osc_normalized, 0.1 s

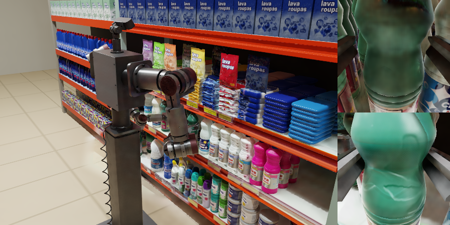R 401 -101 173, 88 46 -10, 46 -89 -1, 63. L 483 19 169, 97 -22 -9, -22 -97 0, 75. Camera -766 -1443 892, 55 76 -34, 81 -59 0

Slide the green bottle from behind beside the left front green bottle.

[0.000, 0.000, 0.000, 0.000, 0.000, 0.000, 0.46, 0.007, 0.005, -0.001, 0.000, 0.000, 0.000, -0.79]
